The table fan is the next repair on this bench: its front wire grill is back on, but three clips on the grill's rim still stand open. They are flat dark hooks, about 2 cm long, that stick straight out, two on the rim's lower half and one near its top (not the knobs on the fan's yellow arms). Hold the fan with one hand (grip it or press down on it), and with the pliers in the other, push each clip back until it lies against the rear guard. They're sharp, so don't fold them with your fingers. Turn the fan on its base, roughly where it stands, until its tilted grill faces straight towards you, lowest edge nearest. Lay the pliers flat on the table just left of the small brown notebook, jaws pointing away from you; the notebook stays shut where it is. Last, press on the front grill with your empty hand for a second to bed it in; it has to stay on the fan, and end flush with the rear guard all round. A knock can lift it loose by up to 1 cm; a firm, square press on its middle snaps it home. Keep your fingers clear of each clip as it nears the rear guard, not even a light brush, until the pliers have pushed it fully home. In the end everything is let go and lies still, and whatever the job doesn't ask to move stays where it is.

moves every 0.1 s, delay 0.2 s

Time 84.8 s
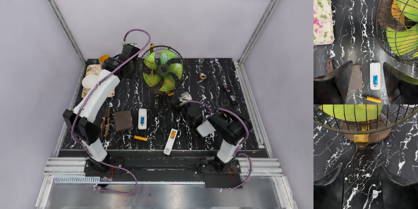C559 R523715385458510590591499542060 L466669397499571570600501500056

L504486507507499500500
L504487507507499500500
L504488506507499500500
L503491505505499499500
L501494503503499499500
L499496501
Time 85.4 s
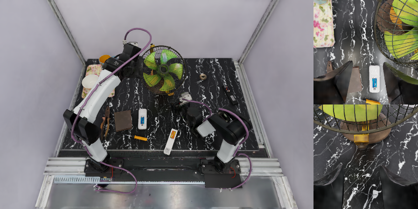C559 R523715385458510590591499542060 L467667398499568574600502500056

L499497500
L499498499
hold
L499501499
L499501499
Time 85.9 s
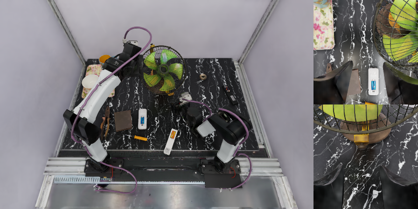C559 R523715385458510590591499542060 L468665399498566575600501501056

L499501499
L499501499
L499501499
L499501498
hold
R497504511500499500500
R493509522500498500500
R490511530500497501500
R488507535501497502500
R488497532503497503500
R486492529504498503500
R487492525503498502500
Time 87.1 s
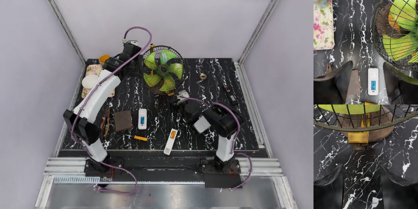C559 R521721392457514589590499544060 L468665399498566575600501501056

R489496523
R494499517
R497501512
R500501508500500500460
R500500508501500500460
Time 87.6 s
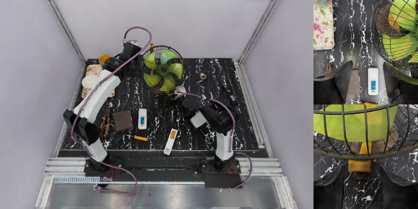C559 R517720398455511589589500545060 L468665399499566575600501501056

R500499508501500501460
R500499508501500501478
R500498507501501501483
R499495505
R498494503
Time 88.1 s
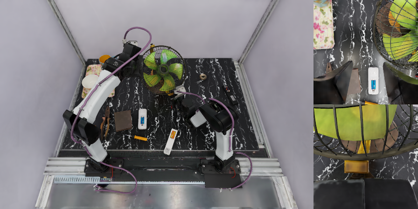C559 R517721399455512588589500545002 L468665399499566575600501501056

R498494503
R498494502
R495494500502503501500
R491493499502506501500
R485493497502511501500
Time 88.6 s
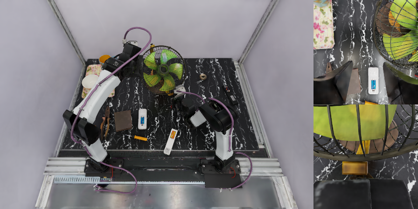C559 R517722400455513588589500545000 L468666399499566575600501501056

R481493496502514502500
R476492494503517502500
R478491495503518503500
R486491497502516503500
R492493499501515503500
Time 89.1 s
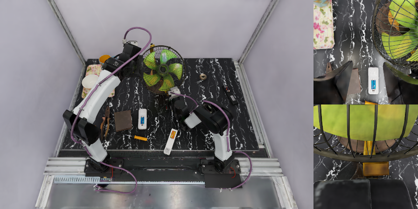C559 R511722398466513593594497535000 L468666399499566575600501501056

R502505497498515500500
R502513495496514499500
R499516493496512498500
R498516492496511497500
R499516493495510497500
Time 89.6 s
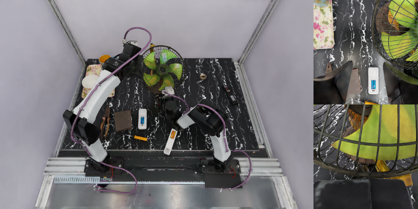C559 R505716399478506597598501522000 L468666399499566575600501501056

R499516493495510497500
R501515493495508497500
R503516493495506496500
R505517492495504496500
R505516493496503496500
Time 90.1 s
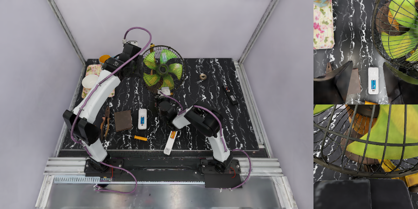C559 R502716399487506599599502513000 L468666399499566575600501501056

R504515493496502496500
R503515493496501496500
R503514493496501497500
R503511495497501498500
R503509496
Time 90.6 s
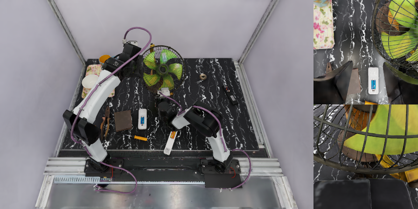C559 R502717399489508599599500511000 L468666399499566575600501501056

R504507497
R503505498
R502503498
hold
hold
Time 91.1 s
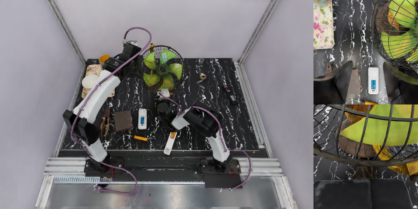C559 R503720398490510599600499510000 L468666399499566575600501501056

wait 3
R501497487501499500521
R502496473501499500521
R510493471501495500534
R515481477503492503517
R527468496505485508523
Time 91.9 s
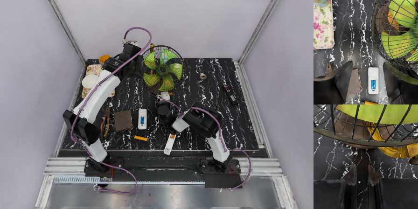C559 R504725392489514598599494512022 L468666399499566575600501501056

R532464509506479509512
R523468514506482508508
R516470514506479507509
R506471511507476506509
R498473512506478505507
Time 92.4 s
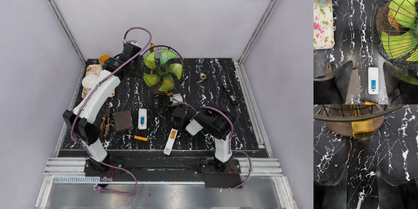C559 R519724389479517596597496522048 L468666399499566575600501501056

R495472519507485505500
R483472519508489504500
R477473520508490504500
R483477519507494503500
R487486517505495501500
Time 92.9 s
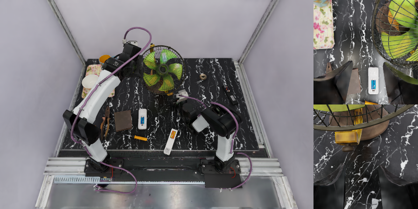C559 R521722393463516592593500537055 L468666399499566575600501501056

R491491516504497500500
R492490517503498500500
R494489516503498500500
R495489515503498500500
R496490515503498500500
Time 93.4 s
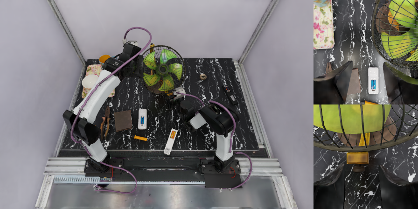C559 R516720397459513590591501541055 L468666399499566575600501501056

R495492517503499500500
R495492517503499500500
R496490514504499500500
R498490511504499500500
R499489510504499501500
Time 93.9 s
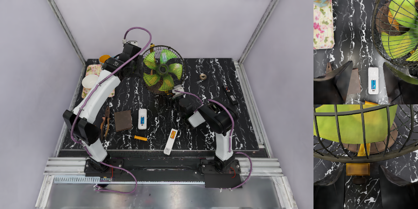C559 R515720399459513590591501541055 L468666399499566575600501501056

R499488510504499501500
R499488510504499501460
R499488509504499501460
R499491505503499501460
R500494503502499500478
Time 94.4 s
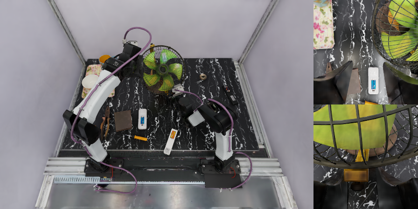C559 R515720401459513590591500542034 L468666399499566575600501501056

R500494503502500501479
R500494503502500501479
R499494503
R499494503
R499494502
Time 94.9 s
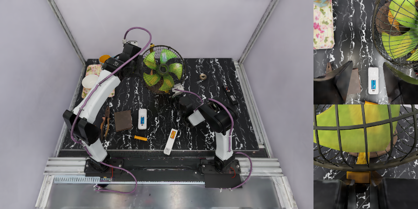C559 R515720401458512590591500542022 L468666399499566575600501501056

R499494502
R499494502
R499494502
R499494502
R499494502
R499494502
R499494501
R499495501
R499495501
R499495501
R499495501
R499495501
R499495501
R499495501
R499495501
R494495499501504501490
R489495497501508501490
R482495495501514501490
R479495494501519501490
R484496495501516501490
R487496495501516501490
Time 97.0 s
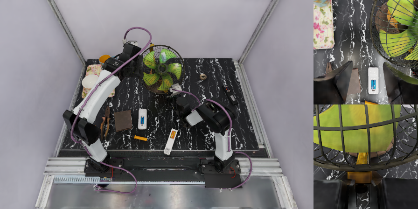C559 R512720402464512592593499537022 L468666399499566575600501501056

R492496496501515501490
R492496497501515501490
R494496497501515500490
R499496498501512500490
R500496498501512500490
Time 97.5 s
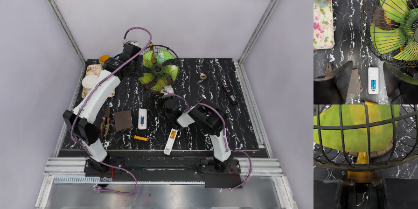C559 R504719400477512597597499524022 L468666399499566575600501501056

R501496498501512500490
R500496498501513500490
R501496498501513500490
R504496498501511500490
R506496498501509499490
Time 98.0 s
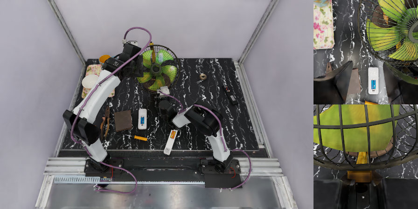C559 R501719400484511598599499516022 L468666399499566575600501501056

R509496498501508499490
R509496498501507499490
R509496498501507499490
R509496498501507499490
R509496498501507499490
R509496498501507499490
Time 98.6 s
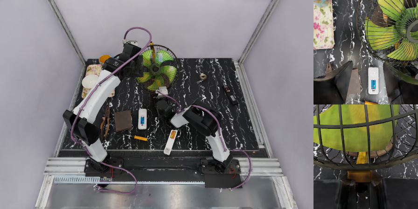C559 R500719400486511598599499514022 L468666399499566575600501501056

R509496499501506499490
R509496501501506500490
R509496502501505500490
R507497502501503500490
R506497502
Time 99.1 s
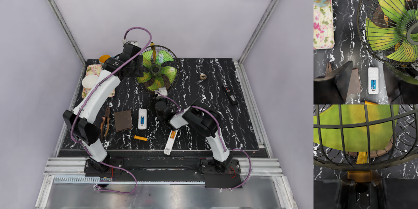C559 R500719399489511599599499511022 L468666399499566575600501501056

R506497502
R506497502
R506497502
R506497502
R506497502
R505497502
R505497502
R505497502
R505497501
R504497501
R503498501
R503498501
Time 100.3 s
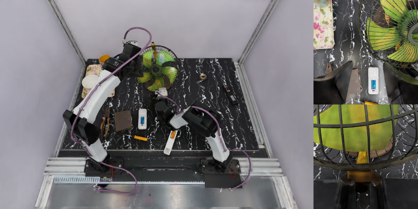C559 R500719399491511599600499510022 L468666399499566575600501501056

R502498501
R501498501
R500498500
R499498500
R499498499
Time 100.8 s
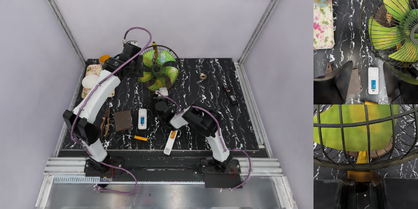C559 R501719399492510599600499509022 L468666399499566575600501501056

R498498499
R498498499
R498498499
R498499499
R498499499
R498499499 L515499504
R498499499 L529499509500499499500
R498499500 L542499513500498498500
R498499499 L536503510499497498500
R498499499 L533508508498496499500
R498499500 L530507507497494499500
L532503509499494499500
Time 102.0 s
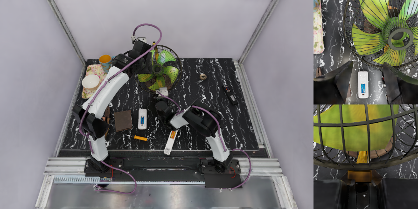C559 R502719399492510599600498508022 L479664403502565576600498499056

L534508510498495499500
L529516508497495501500
L518520509497496502500
L511523508497496503500
L505523506497497503500
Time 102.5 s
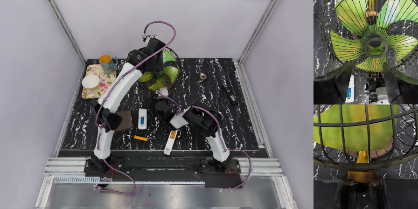C559 R502719399492510599600498508022 L493665408502564577600494502056

L504521507498497502500
L505520507498498502500
L505520508499498502500
L505519509
L505519510
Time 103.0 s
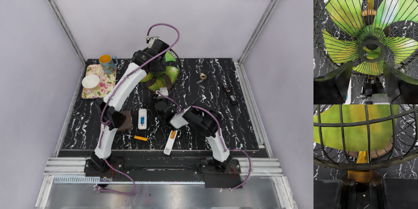C559 R502719399492510599600498508022 L495669410501566575600495504056

L504517510
L504518510
L503519510
L503519510
L503517511
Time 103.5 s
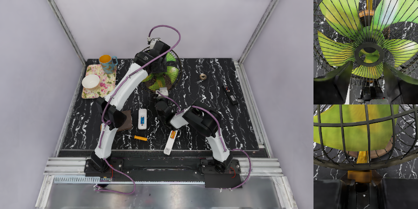C559 R502719399492510599600498508022 L496672411501566576600495504056

L503518510
L502517509
L502516507
L502516507
L502516507
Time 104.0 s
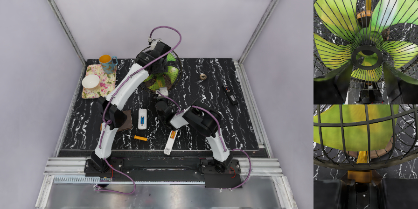C559 R502719399492510599600498508022 L497674412501565576600494504056

L502516507
L502516507
L502516507
L502515506
L502515506
L502516506
L502516506
L502515506
L501516506
L501516506
L501515506
L501516506
L501516506
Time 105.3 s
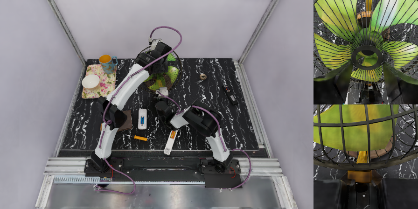C559 R502719399492510599600498508022 L497674413500565576600495504056

L501515506
L501516506
L501515506
L501516506
L501516506
L501515506
L501507500
L501498494
L500490488
L498483483
R499499499500500500507 L488478476
L480475470
R499500499500500500518 L468478467
R499500499500500500518 L457471464
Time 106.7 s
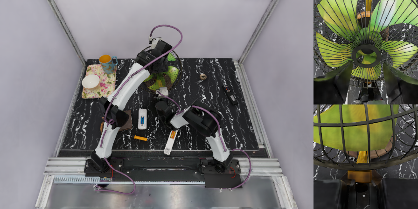C559 R502719400492510599600498508022 L497672411499565576600495505056

R498504498498499499514 L461465471503499498500
R499521497495497496523 L462462477505500496500
R500523498495498496522 L461468482505501496500
R501523498495498496516 L461480480502502498500
R501525497494498496510 L458482478502502498500
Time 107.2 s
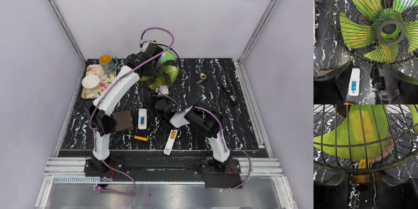C559 R501713400494505600600501506044 L487669402496568574600498507056

R501525497494498495509 L459478478503503497500
R501524497494498495507 L462478478504504497500
R502524492494498494500 L461477477504504498500
R503523488495498494500 L461478477503504498500
R504522484495498493500 L464482478502504498500
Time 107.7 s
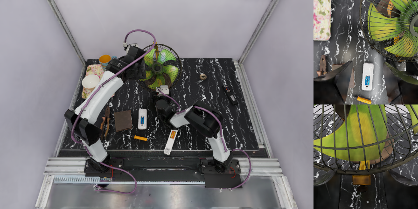C559 R501712400494505600600504506069 L468667395495568573600498509056

R504520472495498493500 L475485484502504499500
R505515462496499494500 L489488488502505499500
R503508456497499496500 L500490492502505499500
R502498457 L502493494501505499500
R504494465 L501492494501504499500
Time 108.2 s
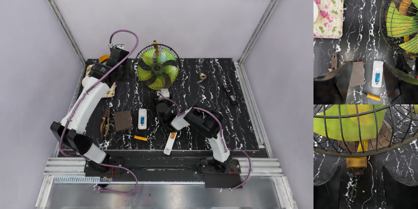C559 R502718395492510599600500508069 L457663390495567574599496510056

R507496476 L501491494501504499500
R508501479500502498500 L501491494501503499500
R508503480499502497500 L500492495
R507502480499502497500 L500494496
R506499480 L499497498
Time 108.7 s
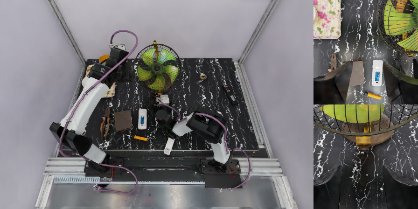C559 R502716386491509599600501509069 L458663389498567574600496506056

R506499481
R507503481499501496500
R507505482499501496500
R507505483499501496500
R507505486499501496500
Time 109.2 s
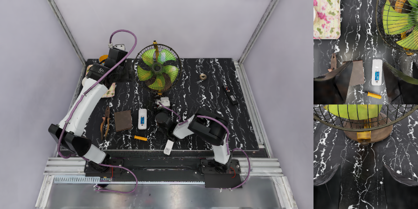C559 R502715382492509599600502508069 L458662389499566575600495505056

R507503489499501497500
R506502491499501497500
R506503491499501497500
R506504491499501496500
R506504491499501496500
